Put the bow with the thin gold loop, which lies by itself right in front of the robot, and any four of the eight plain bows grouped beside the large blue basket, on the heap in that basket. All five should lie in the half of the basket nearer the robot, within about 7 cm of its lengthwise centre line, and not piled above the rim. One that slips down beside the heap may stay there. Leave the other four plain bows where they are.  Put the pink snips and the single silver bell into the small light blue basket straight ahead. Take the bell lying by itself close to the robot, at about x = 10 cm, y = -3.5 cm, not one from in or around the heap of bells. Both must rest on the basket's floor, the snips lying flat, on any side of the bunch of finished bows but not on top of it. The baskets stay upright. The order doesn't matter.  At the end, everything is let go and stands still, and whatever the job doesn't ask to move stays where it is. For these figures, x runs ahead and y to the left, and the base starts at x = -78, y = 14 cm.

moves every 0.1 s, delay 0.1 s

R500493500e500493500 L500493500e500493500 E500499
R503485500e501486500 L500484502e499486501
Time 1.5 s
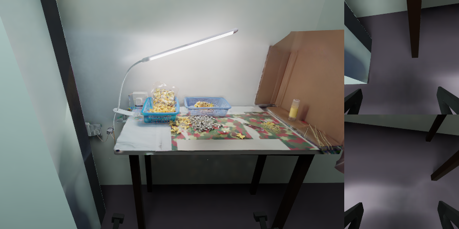C524 R593694365512562578599484498089e581661215 L445696365492564577599514498089e453661214 E500524

R504478500e501480500 L500477502e499480501
R504476500e501478500 L500476502e499478501
R503476500e501475500 L500475502e499475501
R503475500e502475500 L500475502e499475501
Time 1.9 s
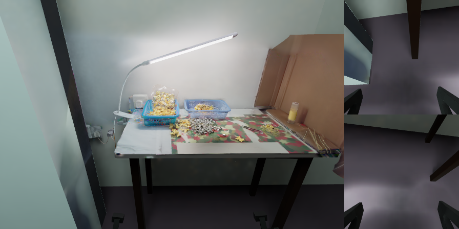C525 R592689366511562578599484499089e581658216 L445692365492564577599514499089e453658215 E500524

R504476500e502476500 L500476502e499476501
R504476500e501477500 L500476502e499477501
R504476500e501477500 L500476502e499477501
R504476500e501477500 L500476502e499477501
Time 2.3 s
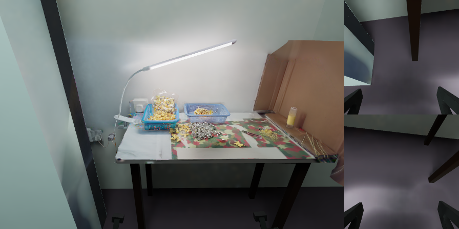C525 R596691361512562577599484498089e584660210 L449694361493564577599514498089e456660210 E500524

R505476500e502476500 L499475502e499476501
R505476500e502476500 L499475502e499476501
R503476500e501477500 L500476501e499477501
R503476500e501477500 L500476501e499477501
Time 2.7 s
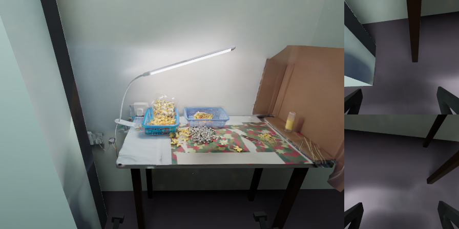C525 R591694363511562577599484498089e580662212 L444696362493564577599514498089e452662212 E500524

R503477500e501477500 L499476501e500477501
R503476500e501476500 L500475502e500477501
R503476500e500476500 L500475502e499476501
R503476500e500477500 L500475502e499477501
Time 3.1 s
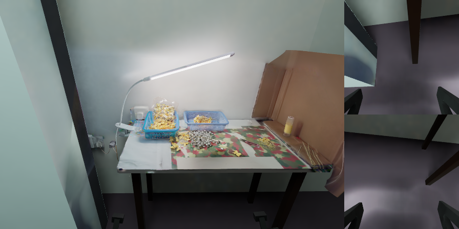C524 R591690363512562577599484498089e579658212 L444692363493564577599514498089e451658213 E500524

R503476500e501477500 L500476501e499477501
R503476500e501477500 L500476501e499477501
R503476500e501476500 L500476501e499477501
R503476500e501476500 L499475502e500476501
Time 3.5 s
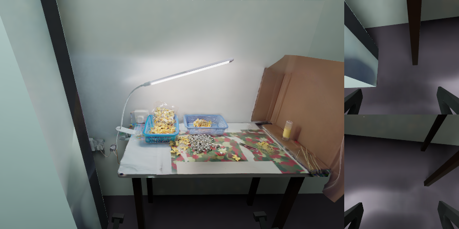C525 R591689364511562578599484499089e581657214 L444692362492564577599514499089e453657212 E500524

R503476500e501476500 L499475502e500477501
R502476500e501477500 L500475501e499477501
R502477500e500477500 L500476501e499477501
R502477500e500477500 L500476501e499477501
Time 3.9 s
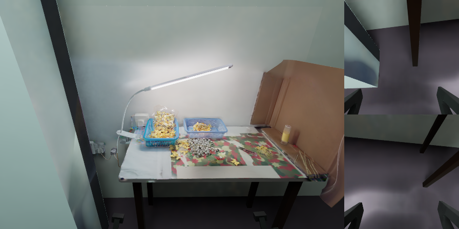C524 R587686365511562577599484499089e575654214 L439688364492564577599514498089e447654214 E500524

R502477500e500477500 L500476501e499477501
R502476500e501477500 L500476502e499477501
R502476500e501476500 L500476502e500476501
R501476500e500476500 L500475501e500476501
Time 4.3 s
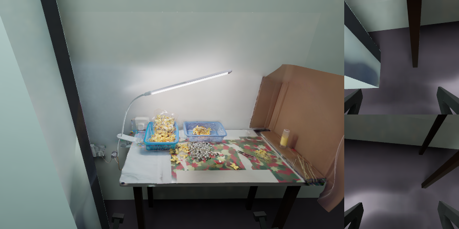C525 R592692362511562578599484499089e581660211 L445695360492564577599514499089e453661210 E500524

R501476500e500476500 L501475501e499476501
R501477500e500477500 L500476501e499477501
R502477500e501477500 L500476502e499477501
R501477500e501477500 L500476502e499477501
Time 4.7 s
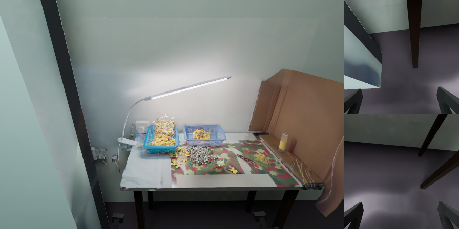C525 R588689365511562578599484499089e577657215 L440692363492564577599514499089e449657213 E500524

R501477500e500477500 L500475502e499477501
R501477500e500477500 L499475501e500477501
R501477500e500477500 L499476501e500477501
R501477500e500477500 L501476501e499477501
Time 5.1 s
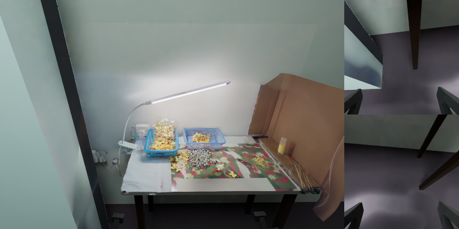C526 R592692362510562578599484500089e582660211 L444695359492564576599514499089e454660209 E500524

R501477500e500477500 L500475502e499477501
R501476500e501476500 L500475502e499477501
R501476500e501476500 L500476501e500476501
R501476500e500476500 L500476501e499476501
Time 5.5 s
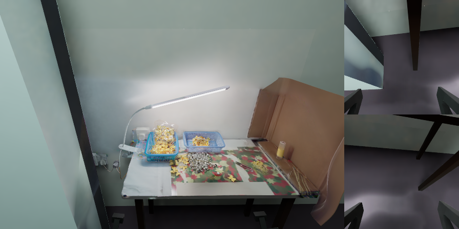C525 R593690365511562578599484499089e582658215 L445692364492564577599514499089e454658213 E500524

R501477500e500477500 L500475502e499477501
R501477500e500477500 L500475502e499477501
R501477500e500477500 L500476501e500477501
R501477500e500477500 L500476501e500477501
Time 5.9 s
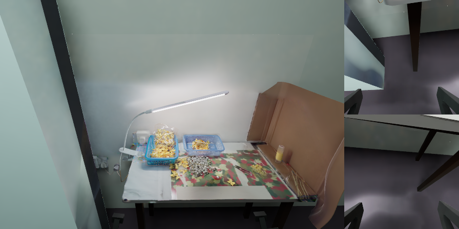C524 R592688364511562578599484499089e582656214 L444690362492564577599514499089e454656212 E500524

R501477500e500477500 L501476501e499477501
R501477500e500477500 L500475502e499477501
R501477500e500476499 L500475502e499476501
R500476500e500476500 L500475501e500476501
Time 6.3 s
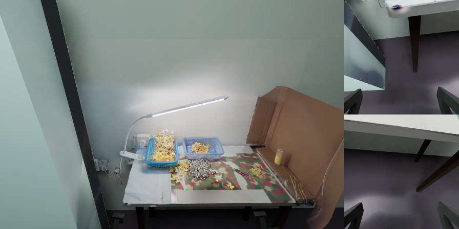C524 R591690364511562578599484499089e580658213 L443692362492564577599514499089e452658212 E500524

R500477499e500477499 L500475501e500477501
R500477500e500477500 L500476501e499477501
R500477499e500477500 L500476502e499477501
R500477499e500477500 L500476502e499477501
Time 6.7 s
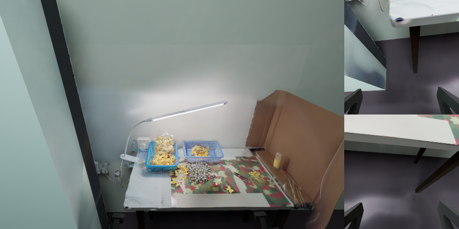C525 R592691362512562578599484498089e580660212 L444694362492564577599514498089e452660211 E500524

R500477500e500477500 L500475502e499477501
R500477499e500477500 L500475501e499477501
R500477499e500476499 L500476501e500476501
R500483499e501482500 L500482501e500482501
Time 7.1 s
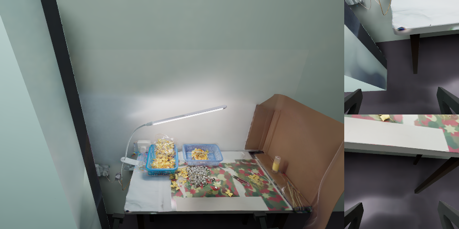C524 R589684361511562578599484499089e578653211 L441687359492564577599514499089e450654209 E500524

R500490499e500490500 L500489501e500490501
R500495500e500495500 L500495501e499495500
Re500497500 L500497501e499497500
Re500498500 L500498501e500498501
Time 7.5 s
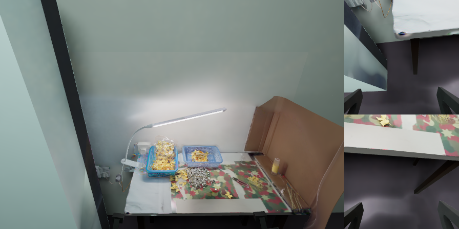C524 R590687363512562578599484498089e577655212 L442690363493564577599514498089e449655213 E500524

Re500498500 L500498500e500498500
hold
hold
L500498501
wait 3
R500492500e500491500 L500492500e500491500
R500485500e500484500 L500485500e500484500
R501479500e500479500 L500479500e500479500
R500477500e500478500 L500476500e500478500
R500477500e500477500 L500476500e500477500
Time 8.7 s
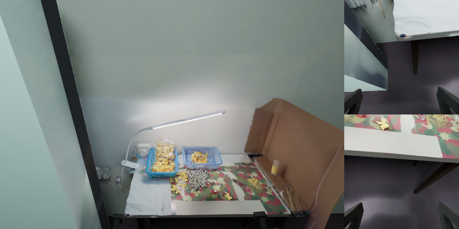C525 R591690364511562578599484499089e580659213 L443694362492564576599514499089e452659212 E500524

R500477500e500477500 L500476500e500477500
R500477500e500477500 L500476500e500477500
R500477499e500477499 L500477500e500477500
R500477500e500477500 L500476500e500477500
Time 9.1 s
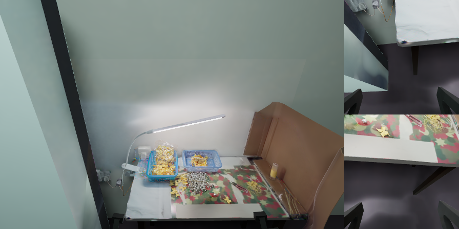C525 R593692359512562578599484498089e581660209 L445695359493564577599514498089e453660209 E500524

R500477500e500476500 L500476500e500476500
R500477500e500476500 L500476500e500476500
R500476500e500477500 L500476501e500477501
R499476500e500477500 L500477500e500477500
